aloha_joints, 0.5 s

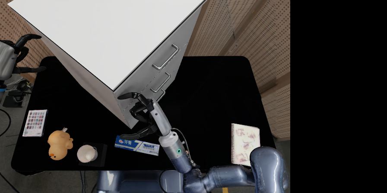R joints 48 -97 17 -107 -87 87 25, 320 21 483, -28 86 43, 88 5 47, 93, tips -12 80 135, -17 157 142, -21 85 84, -35 80 71, -51 87 61. L joints -39 -62 -11 -61 86 81 -34, 544 310 456, 56 -59 -59, 62 -17 77, 90, tips -18 82 134, -12 158 137, 6 84 83, 22 84 71, 39 90 64. Camera 218 -34 886, 38 -1 -93, 0 -100 1
[-0.683, -1.075, -0.194, -1.060, 1.498, 1.412, -0.598, 0.95, -0.018, 0.082, 0.134, -0.012, 0.158, 0.137, 0.006, 0.084, 0.083, 0.022, 0.084, 0.071, 0.039, 0.090, 0.064, 0.845, -1.685, 0.290, -1.873, -1.519, 1.516, 0.432, 0.97, -0.012, 0.080, 0.135, -0.017, 0.157, 0.142, -0.021, 0.085, 0.084, -0.035, 0.080, 0.071, -0.051, 0.087, 0.061]

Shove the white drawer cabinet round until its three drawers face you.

[-0.704, -1.082, -0.191, -1.015, 1.497, 1.380, -0.632, 1.00, -0.018, 0.083, 0.133, -0.012, 0.158, 0.137, 0.006, 0.084, 0.083, 0.022, 0.084, 0.071, 0.039, 0.090, 0.064, 0.883, -1.727, 0.310, -1.882, -1.480, 1.491, 0.369, 0.99, -0.012, 0.080, 0.135, -0.017, 0.158, 0.142, -0.021, 0.085, 0.084, -0.035, 0.080, 0.071, -0.051, 0.087, 0.061]
